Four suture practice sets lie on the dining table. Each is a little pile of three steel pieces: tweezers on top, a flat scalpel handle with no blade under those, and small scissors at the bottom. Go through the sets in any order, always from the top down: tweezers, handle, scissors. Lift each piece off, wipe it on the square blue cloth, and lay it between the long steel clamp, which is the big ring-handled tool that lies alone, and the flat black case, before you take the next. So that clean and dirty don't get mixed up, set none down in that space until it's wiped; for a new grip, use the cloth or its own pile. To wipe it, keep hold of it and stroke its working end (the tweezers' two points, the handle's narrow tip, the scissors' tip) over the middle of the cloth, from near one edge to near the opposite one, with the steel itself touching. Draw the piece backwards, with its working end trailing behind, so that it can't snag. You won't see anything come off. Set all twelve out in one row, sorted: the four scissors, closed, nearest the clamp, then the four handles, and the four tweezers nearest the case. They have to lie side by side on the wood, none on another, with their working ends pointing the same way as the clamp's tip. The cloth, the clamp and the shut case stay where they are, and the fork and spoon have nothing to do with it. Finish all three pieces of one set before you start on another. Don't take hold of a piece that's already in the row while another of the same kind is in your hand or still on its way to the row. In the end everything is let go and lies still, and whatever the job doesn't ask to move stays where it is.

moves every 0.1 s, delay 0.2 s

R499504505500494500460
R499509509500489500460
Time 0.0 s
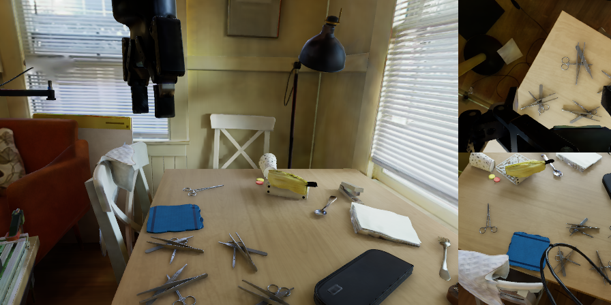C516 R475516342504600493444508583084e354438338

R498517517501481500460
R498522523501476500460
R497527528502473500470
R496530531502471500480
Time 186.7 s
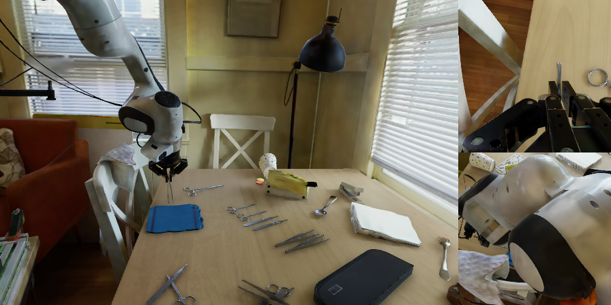C516 R447593491488587548596498527007e408454400

R526493468496483502493
R526495468496483502493
R526495468497482501493
R527496468497481500493
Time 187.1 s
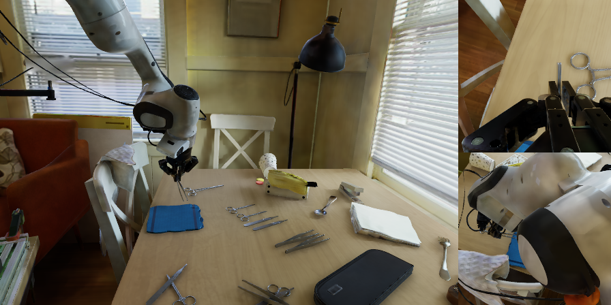C516 R457591484483589543591498542007e410453397

R530497467496480500493
R532498466496479500493
R532499467496479500493
R533501467496479500493
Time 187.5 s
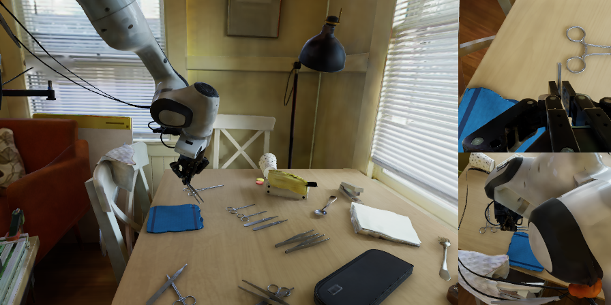C516 R466589475478590537582498556007e413453394

R534503467496479500493
R534504467496480500493
R534504467496480499493
R535503467496479499493
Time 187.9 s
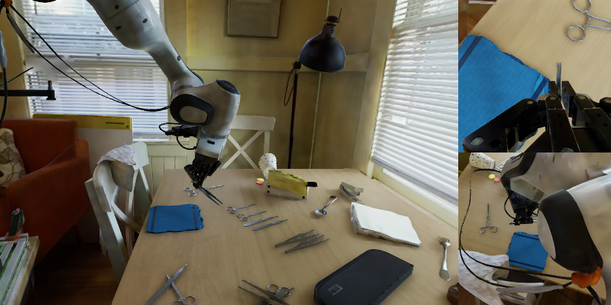C516 R477589465474592529571498571007e418454393

R534503467496479499493e522514497
R535502467496479499493e522515497
R535502466496479499493
R534502468497480500493
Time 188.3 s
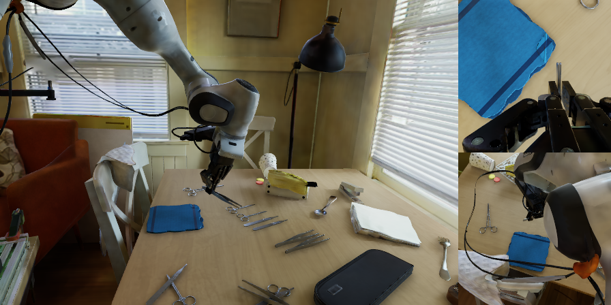C516 R488589456472594522556497583007e423457392

R534502468497479500493
R535502467497479499493
R535502466496479499493
R536502465496479499493
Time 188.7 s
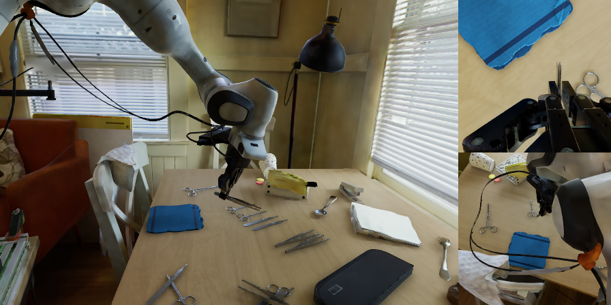C516 R499589447472595515540497592007e428461390

R536502465496479499493
R536502466496480499493
R536501465496480499493
R537501465497479499493
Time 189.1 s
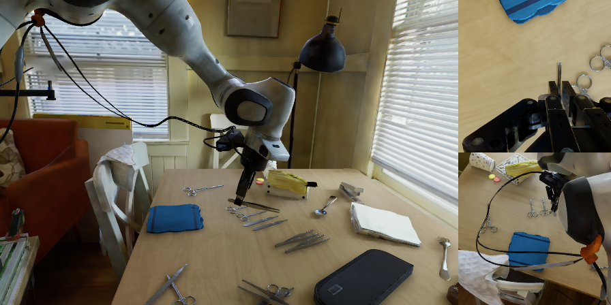C516 R509589437474596509522497597007e433465389

R536501465497479498493
R537501465497479498493
R537501464497479498493
R536501465497480499493
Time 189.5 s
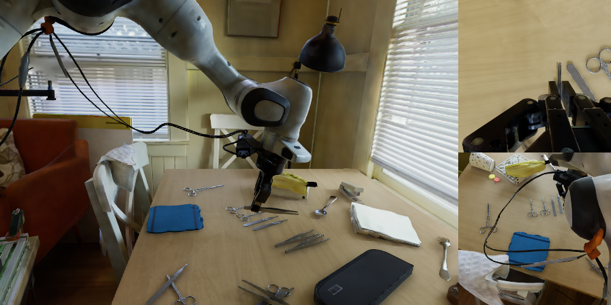C516 R521590428477597504504497600007e438469387

R536503465497480499493
R537505465497480499493
R537508465497479499493
R537512466497479498493
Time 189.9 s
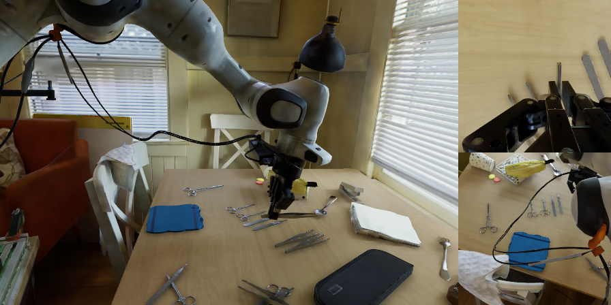C516 R532590419480598500486497599007e442473384

R536516467498478498493
R533517470498480498493
R529520475498481498493
R525521481499483498493
